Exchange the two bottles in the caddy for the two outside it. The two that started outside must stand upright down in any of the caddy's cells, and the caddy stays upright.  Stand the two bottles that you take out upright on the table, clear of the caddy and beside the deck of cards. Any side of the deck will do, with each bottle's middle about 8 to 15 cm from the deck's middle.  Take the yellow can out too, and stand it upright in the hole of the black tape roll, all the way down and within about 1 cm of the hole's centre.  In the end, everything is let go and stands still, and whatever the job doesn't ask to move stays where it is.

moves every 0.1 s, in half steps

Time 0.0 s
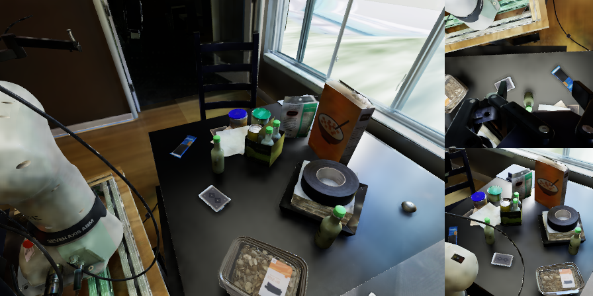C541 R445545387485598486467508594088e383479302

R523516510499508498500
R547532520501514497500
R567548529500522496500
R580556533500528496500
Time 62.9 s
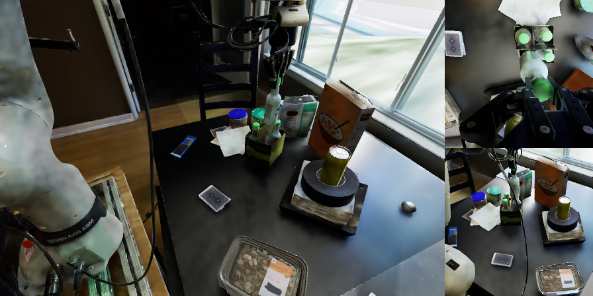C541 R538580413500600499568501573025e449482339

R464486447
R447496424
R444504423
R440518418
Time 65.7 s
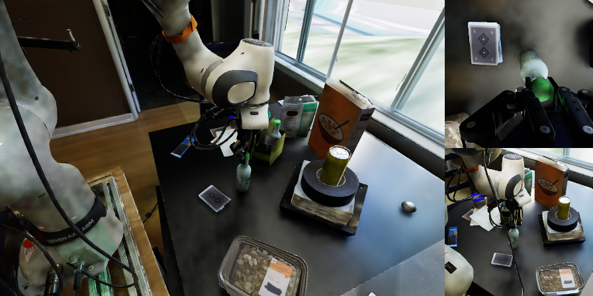C541 R514627378497600501567502574025e446479333

R503504490497502493517
R503504490498502494517
R501500491500502494517
R501496491500502494511
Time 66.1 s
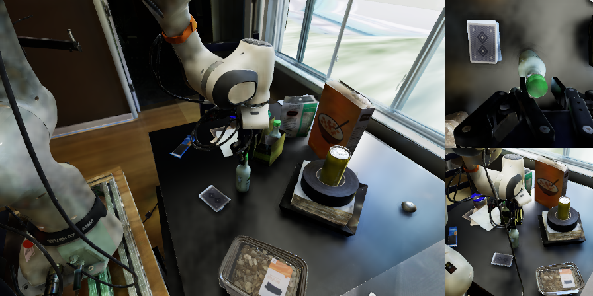C541 R515627378498600500567501574041e446479332

R496472491
R494448491
R493406492
R487372490
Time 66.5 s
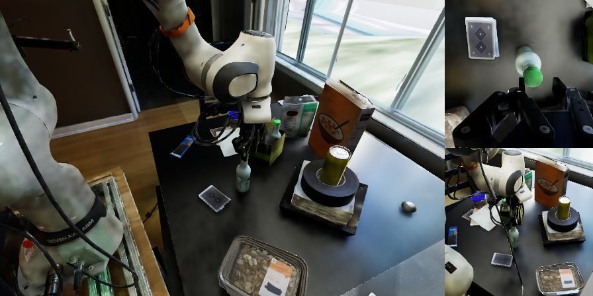C541 R517620378500600501568500574042e442477331

R499382513
R511406539
R518438557
R528472571
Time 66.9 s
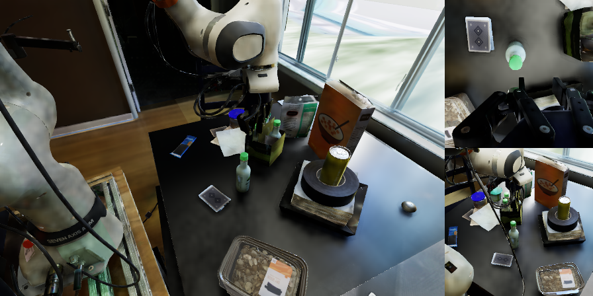C541 R521604383503600500567498574042e435475329

R536494576498500507500
R545508581498502507500
R532516560497502508500
R537522561496502506500
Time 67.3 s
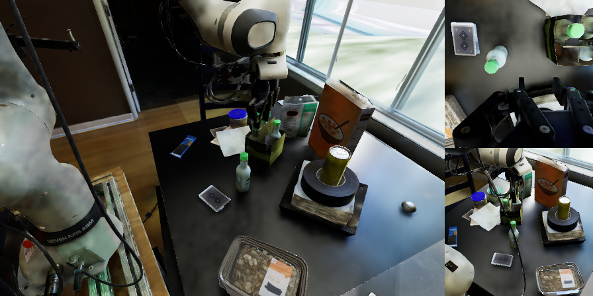C541 R527602393502600502567498575042e441477333

R542524563495502504500
R548522573
R535520557495500504500
R539524560495500504500
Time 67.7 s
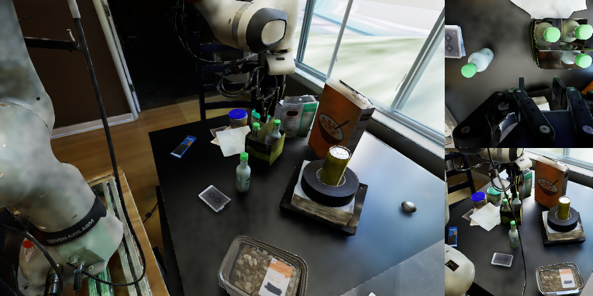C541 R533603403501600502566498575042e449481337

R544526562495500504500
R550528573494502502500
R537528556494502502500
R537534556494502502500
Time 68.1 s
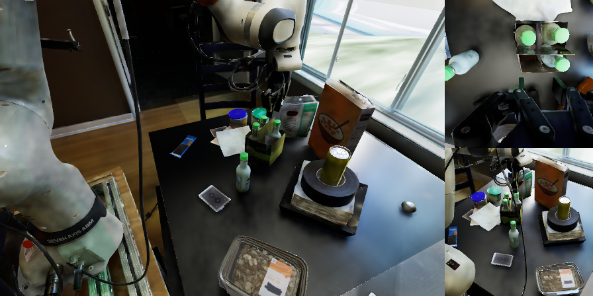C541 R539604412501600502566498575042e455487342

R536538553494502502500
R537538550494502502500
R535536546494502502500
R527532537494502502500
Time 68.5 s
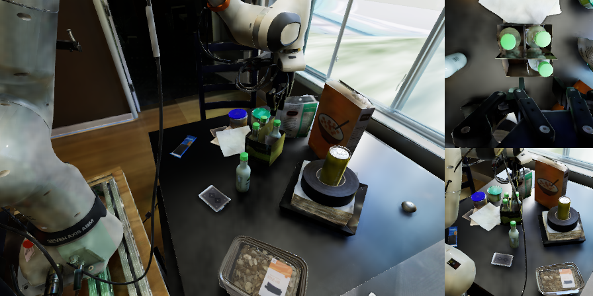C541 R544608419500600503566498575042e461492346

R521534526494502502500
R515534518492502501500
R511534511492502501500
R507534508494502500500
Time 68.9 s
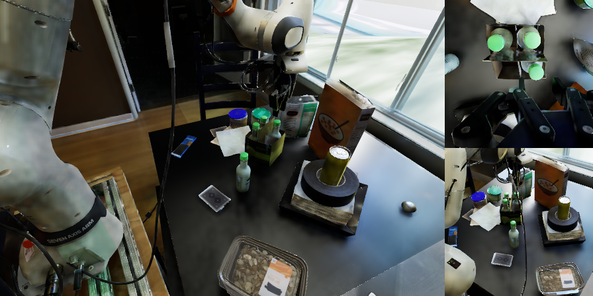C541 R547611422500600503566498575042e464496348

R505532507494502500500
R504532505494502500500
R505532507494502500500
R503526503493502498500
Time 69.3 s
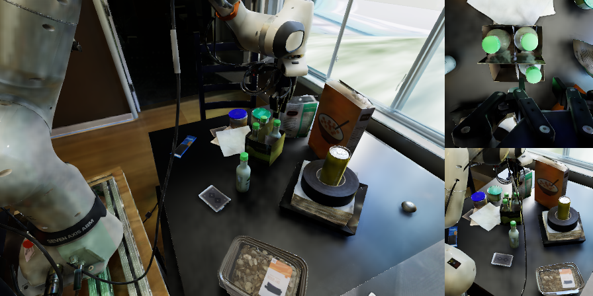C541 R548613423499600503566499575042e466498349

R503522501493502498500
R502518499493502498500
R499514498493502498500
R499514496494502500500
